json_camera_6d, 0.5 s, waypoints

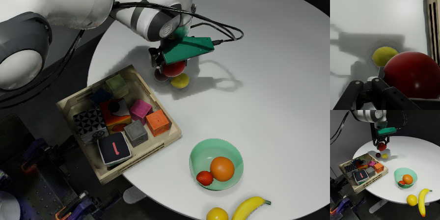R 24 -133 1054, 0 51 86, -94 29 -17, 75. Camera 986, 0 -49 -87
{"arm": {"position": [0.024, -0.133, 1.054], "rotation": [0.335, 0.809, -0.483, -0.942, 0.289, -0.169], "gripper": 0.075}}

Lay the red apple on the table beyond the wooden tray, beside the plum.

{"arm": {"position": [-0.009, -0.205, 1.144], "rotation": [0.140, 0.853, -0.502, -0.990, 0.120, -0.072], "gripper": 0.035}}
